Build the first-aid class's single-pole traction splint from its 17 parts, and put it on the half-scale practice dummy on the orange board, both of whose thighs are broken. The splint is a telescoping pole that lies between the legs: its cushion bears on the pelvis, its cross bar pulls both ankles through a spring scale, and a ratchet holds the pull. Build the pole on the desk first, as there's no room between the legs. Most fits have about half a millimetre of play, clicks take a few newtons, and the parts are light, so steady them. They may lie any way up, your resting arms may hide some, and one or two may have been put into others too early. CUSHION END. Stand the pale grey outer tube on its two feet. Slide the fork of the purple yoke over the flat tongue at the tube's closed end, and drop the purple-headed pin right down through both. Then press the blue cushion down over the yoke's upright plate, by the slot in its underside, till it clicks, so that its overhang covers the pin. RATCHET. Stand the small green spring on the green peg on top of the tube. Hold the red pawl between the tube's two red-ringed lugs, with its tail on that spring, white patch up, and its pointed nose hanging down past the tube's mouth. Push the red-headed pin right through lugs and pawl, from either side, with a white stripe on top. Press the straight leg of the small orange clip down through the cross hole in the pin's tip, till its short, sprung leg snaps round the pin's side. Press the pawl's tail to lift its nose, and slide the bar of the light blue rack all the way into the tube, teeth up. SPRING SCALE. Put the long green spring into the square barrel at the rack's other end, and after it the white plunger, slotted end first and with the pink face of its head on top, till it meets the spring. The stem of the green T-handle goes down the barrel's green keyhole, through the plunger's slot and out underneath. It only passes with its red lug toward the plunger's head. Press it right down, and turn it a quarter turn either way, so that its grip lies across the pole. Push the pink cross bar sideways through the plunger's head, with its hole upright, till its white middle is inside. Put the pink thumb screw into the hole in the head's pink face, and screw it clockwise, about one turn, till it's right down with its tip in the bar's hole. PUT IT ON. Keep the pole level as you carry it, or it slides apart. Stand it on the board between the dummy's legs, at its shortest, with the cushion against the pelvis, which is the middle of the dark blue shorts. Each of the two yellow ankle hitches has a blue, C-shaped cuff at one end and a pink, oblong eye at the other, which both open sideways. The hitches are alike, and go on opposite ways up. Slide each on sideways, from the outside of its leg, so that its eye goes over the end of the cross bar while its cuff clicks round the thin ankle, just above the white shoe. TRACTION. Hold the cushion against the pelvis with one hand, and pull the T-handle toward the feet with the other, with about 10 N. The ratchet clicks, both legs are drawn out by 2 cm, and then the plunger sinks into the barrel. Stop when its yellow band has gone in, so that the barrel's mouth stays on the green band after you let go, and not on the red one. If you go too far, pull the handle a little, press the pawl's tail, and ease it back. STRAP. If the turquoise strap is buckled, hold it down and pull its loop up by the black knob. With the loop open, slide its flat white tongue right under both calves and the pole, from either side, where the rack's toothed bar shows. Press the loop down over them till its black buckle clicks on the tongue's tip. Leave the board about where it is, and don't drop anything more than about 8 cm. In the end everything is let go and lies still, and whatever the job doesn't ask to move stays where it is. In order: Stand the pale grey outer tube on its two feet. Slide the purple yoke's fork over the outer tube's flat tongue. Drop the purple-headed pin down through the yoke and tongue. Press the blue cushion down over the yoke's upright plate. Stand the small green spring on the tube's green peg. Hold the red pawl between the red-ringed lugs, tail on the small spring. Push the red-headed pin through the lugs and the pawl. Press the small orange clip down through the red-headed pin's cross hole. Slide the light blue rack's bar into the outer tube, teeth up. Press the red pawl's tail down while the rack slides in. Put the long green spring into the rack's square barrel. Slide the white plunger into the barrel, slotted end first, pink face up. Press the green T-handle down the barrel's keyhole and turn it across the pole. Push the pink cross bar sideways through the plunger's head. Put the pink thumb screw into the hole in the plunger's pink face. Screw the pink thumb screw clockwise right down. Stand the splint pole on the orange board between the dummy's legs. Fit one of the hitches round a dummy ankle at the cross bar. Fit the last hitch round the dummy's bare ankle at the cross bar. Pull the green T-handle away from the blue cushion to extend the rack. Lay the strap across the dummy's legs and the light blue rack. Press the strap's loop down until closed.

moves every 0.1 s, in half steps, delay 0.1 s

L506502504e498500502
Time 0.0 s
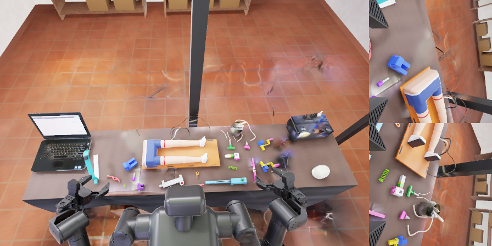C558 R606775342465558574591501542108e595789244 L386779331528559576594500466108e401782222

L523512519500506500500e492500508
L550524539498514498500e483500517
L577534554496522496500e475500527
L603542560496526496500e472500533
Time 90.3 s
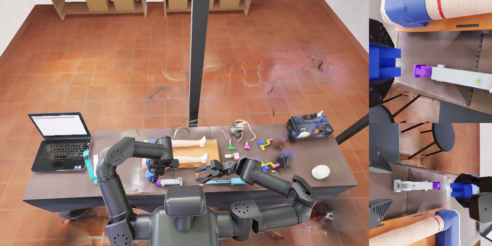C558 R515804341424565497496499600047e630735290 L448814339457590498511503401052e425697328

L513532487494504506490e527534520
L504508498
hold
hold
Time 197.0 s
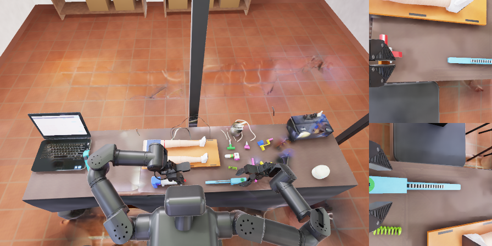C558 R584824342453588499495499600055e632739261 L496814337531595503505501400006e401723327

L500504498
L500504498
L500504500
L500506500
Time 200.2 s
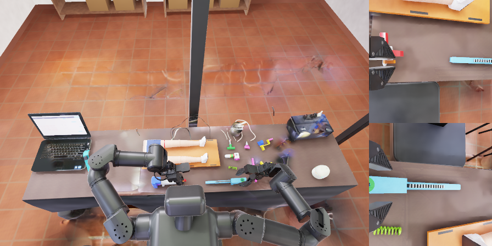C558 R584824342453588499495499600055e632739261 L495815336531595502505501400014e400723326

L469462508
L474474507
L486486503
L490492501
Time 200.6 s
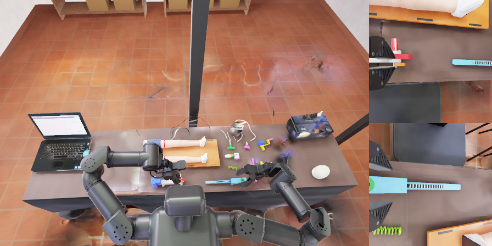C558 R584824342453588499495499600055e632739261 L490810337531595503505501400014e396721323

L490492503
L490492501
L492492502
L494494502
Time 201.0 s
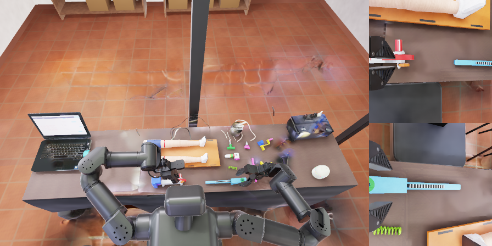C558 R584824342453588499495499600055e632739261 L488809338531595503505501400014e394720321

L494494502
L494494500
L494494502
L496494502
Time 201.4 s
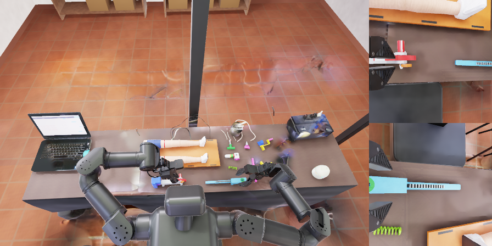C558 R584824342453588499495499600055e632739261 L487808338531595503505501400014e393720321

L496496502
L496496500
L496496500
L496494502
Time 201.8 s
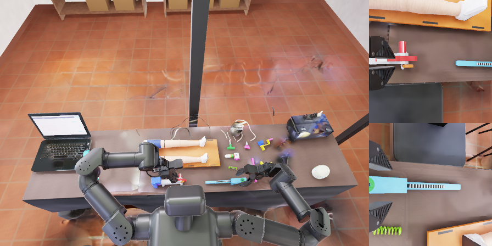C558 R584824342453588499495499600055e632739261 L486808338531595503505501400014e392720320

L494494502
L494496502
L496496500
L496496500
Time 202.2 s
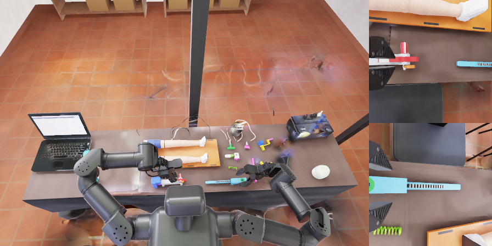C558 R584824342453588499495499600055e632739261 L485807338531595503505501400014e391719319

L496496500
hold
hold
hold
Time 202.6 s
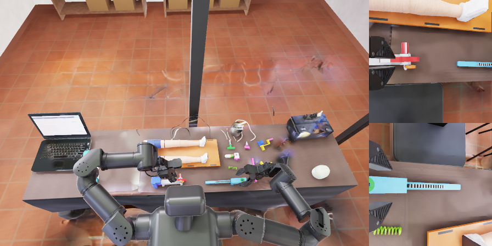C558 R584824342453588499495499600055e632739261 L485807338531595503505501400014e391719319

hold
R494506498500504496488
R486514497500506494488
R482518495500502496491
R484520495
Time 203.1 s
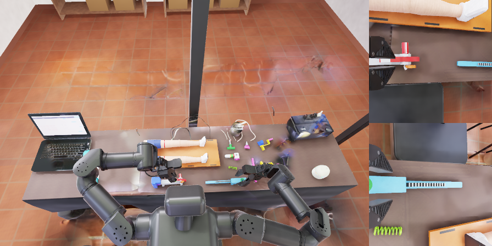C558 R583826342456590501498498600044e632739261 L485807338531595503505501400014e391719319

R488516497
R490514497
R492516498
R492516498
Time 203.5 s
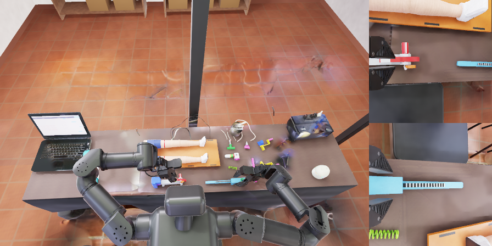C558 R581829342456590500498499600044e632739262 L485807338531595503505501400014e391719319

R494512498
R494510498
R494510500
R494508500
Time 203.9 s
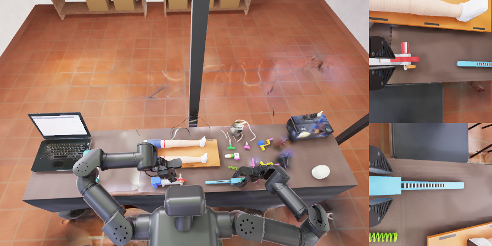C558 R580831342456590500498499600044e632739264 L485807338531595503505501400014e391719319

R496506498
R498504498500500500484
R498502500500500500484
R498502500500500500487
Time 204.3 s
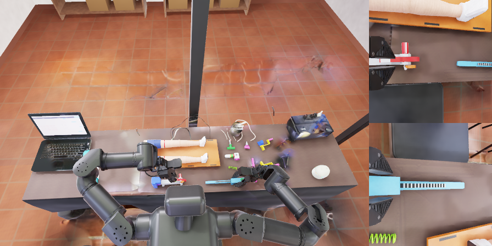C558 R579832342456590500498499600033e632739264 L485807338531595503505501400014e391719319

R498502498500500500495
hold
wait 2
R500500500500500500489
R500500500500500500489
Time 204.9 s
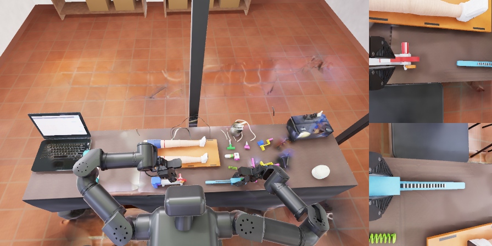C558 R579832342456590501498498600030e632739264 L485807338531595503505501400014e391719319

R500500500500500500490
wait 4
R500496500
R500490500
R500476500
R502464504
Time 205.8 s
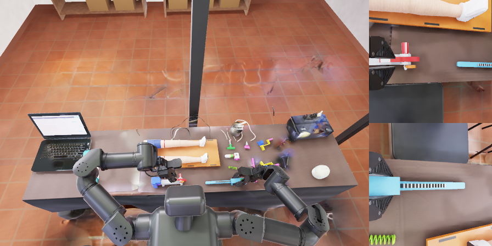C558 R579830341456590499498500600030e632739263 L485807338531595503505501400014e391719319

R500474506
R500488508
R500494504
R500494504
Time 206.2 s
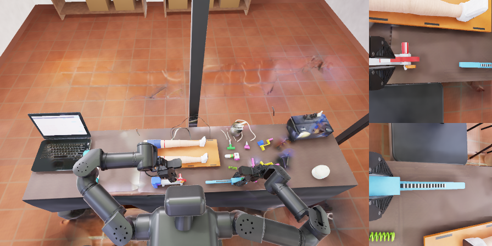C558 R579828341456590500498499600030e632739262 L485807338531595503505501400014e391719319

R500494504
R502496506
R502496504
hold
hold
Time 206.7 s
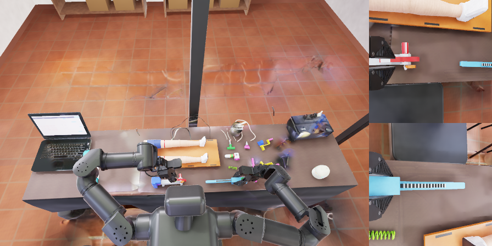C558 R579827341456590500498499600030e632738264 L485807338531595503505501400014e391719319

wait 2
R476500503500496506490e503488518
R423498508499492520490e507470556
R407498507497492522490e506468568
R450504495495494510490e502484540
R490506493
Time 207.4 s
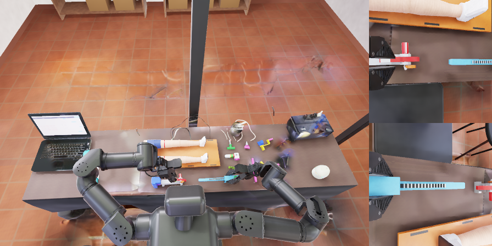C558 R566826343446584498494499600030e633735270 L485807338531595503505501400014e391719319

R502504498
hold
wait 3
R480506505e499498518
R435520514e497494556
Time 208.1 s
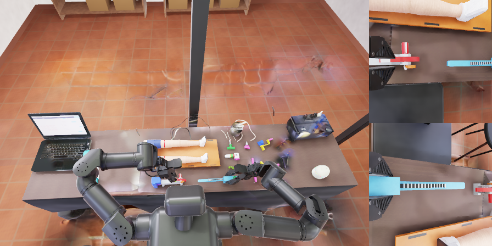C558 R565827343446584498495499600030e633734274 L485807338531595503505501400014e391719319

R395530508e491496584
R404528495e490500572
R453516487e494504534
R488506493
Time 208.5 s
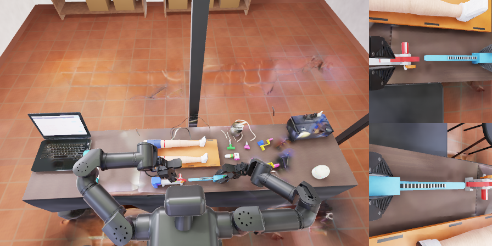C558 R549831345446584498494499600030e632734284 L485807338531595503505501400014e391719319

hold
hold
hold
L500500500500500500486
L500500500500500500486
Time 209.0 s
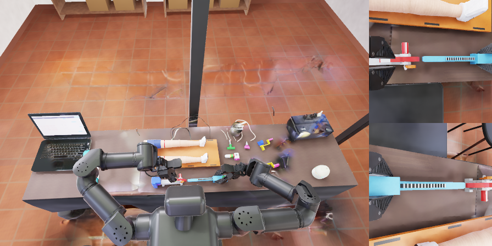C558 R549831345446584498494499600030e631734285 L485807338531595503505501400009e391719319

L500500500500500500492
hold
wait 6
L502504502500500496500e490510493
L506516508501498486500e471534478
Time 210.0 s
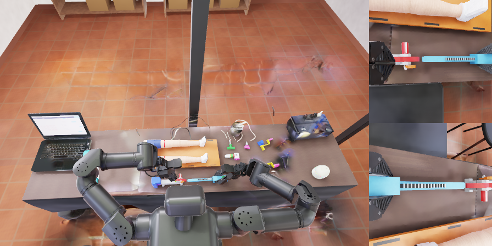C558 R549831345446584498494499600030e631734285 L485807339532595503505502400000e389722317

L506530508499496476500e452558459
L496538502498498472500e443566445
L488536493499500476500e449558441
L489530485499498486500e468538458
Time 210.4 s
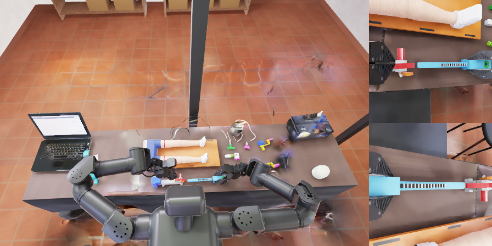C558 R549831345446584498494499600030e631734285 L484812342548588506507503400000e382730310

L497514486496500494500e489518483
L502504494
hold
hold
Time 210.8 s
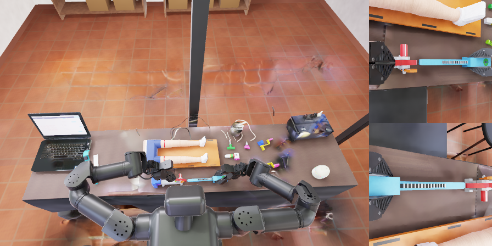C558 R549831345446584498494499600030e631734285 L484814340550587505507501400000e378733306

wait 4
L498506500
L498510500
L496514498
L496512498
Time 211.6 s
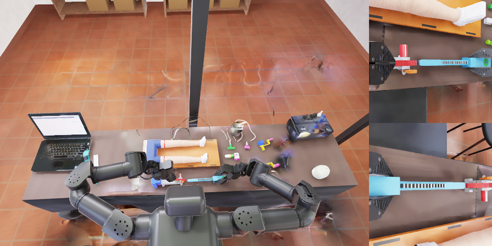C558 R549831345446584497494499600030e631734285 L484815340550586505507502400000e378734306

L496510498
L496510500
L496510500
L496512498
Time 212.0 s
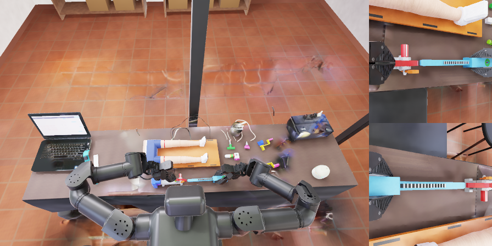C558 R549831345446584497494499600030e631734285 L484816341550586505507502400000e378735306

L496510496
L496510496
L496510498
L496512498
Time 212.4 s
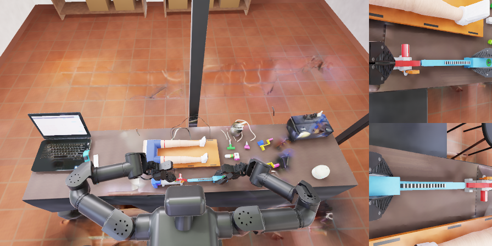C558 R549831345446584497494499600030e631734285 L484817341550586505507502400000e378735306

L496512496
L496512496
L496510496
L494512496
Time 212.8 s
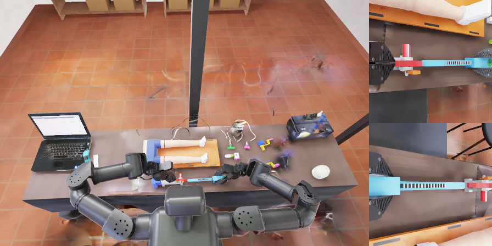C558 R549831345446584497494499600030e631734285 L483818341550586505507502400000e378736306

L494512496
L494512496
L494510496
L494508496
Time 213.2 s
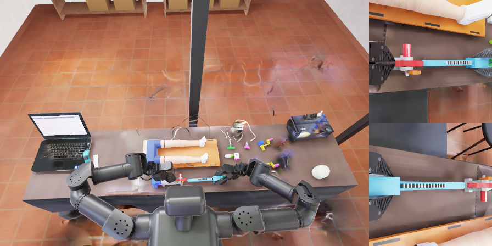C558 R549831345446584497494499600030e631734285 L483819341551586505506502400000e378736306

L494508496
L494508496
L494508496
L494508496
L494508496
L496508496
R496500500 L496508496
R490500497 L494508496
R486500497 L494506496
R488500497 L496506496
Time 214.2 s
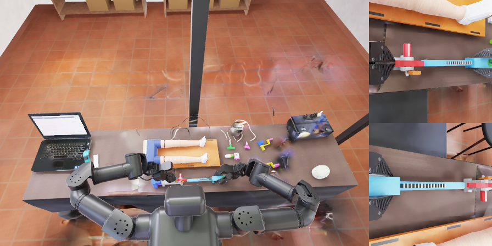C558 R548831344446584498494499600030e631734286 L483819341551586505507502400000e378736306

R490500499 L496508496
R490500499 L494508496
R492500500 L494506496
R492500500 L496506496
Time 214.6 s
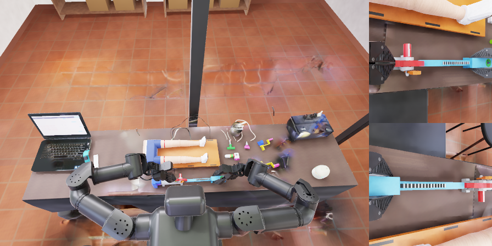C558 R546832344446584497494499600030e631734287 L483819341551586505507502400000e378736306

R494500500 L496506496
R492500498 L494506496
R494500500 L494506498
R494500500 L496506498
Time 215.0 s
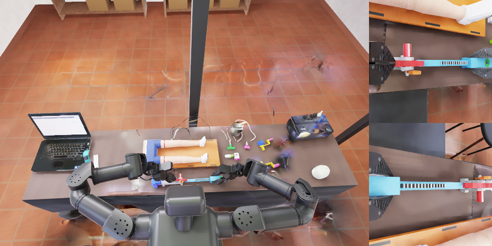C558 R545832344446584497494499600030e631734287 L483819341551586505507502400000e378736306

R496500500 L496506496
R494500500 L494506496
R494500500 L494506496
R494500500 L496506496
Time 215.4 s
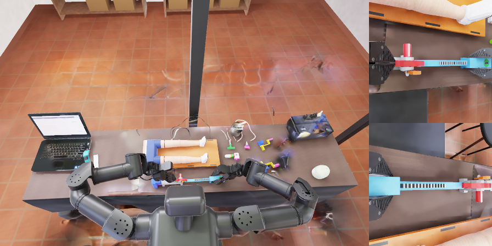C558 R544832344446584498494499600030e631734288 L483819341551586505507502400000e378736306

R496500500 L496506496
R494500500 L496506496
R494500500 L496506498
R494500500 L494506498
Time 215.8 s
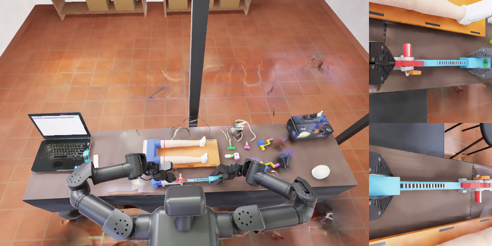C558 R543832344446584497494499600030e630734289 L483819341551586505507502400000e378736306

R496500500 L494506496
L496506496
L496506496
L496506496
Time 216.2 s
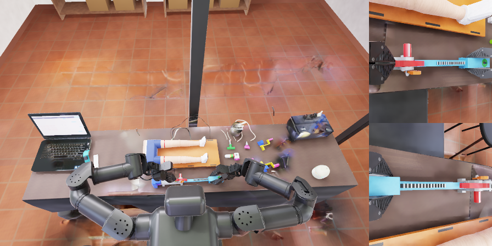C558 R542832344446584498494499600030e630734289 L483819341551586505507502400000e378736306

L494506498
L494506498
L496506496
L496506496
L496506496
R498500500 L494506498
R496500500 L494506498
R494500500 L496506496
R494500500 L496506496
R496498500 L496506496
R496498500 L494506498
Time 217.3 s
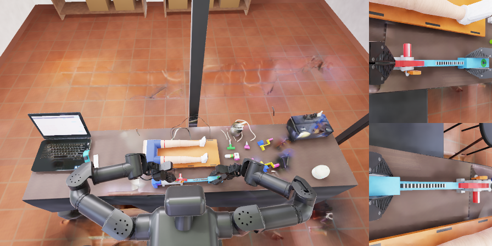C558 R541832344446584497494499600030e630735290 L483819341551586505507502400000e378736306

R494500500 L494506498
R494500502 L496506496
R494500502 L496506496
R494498500 L496506496
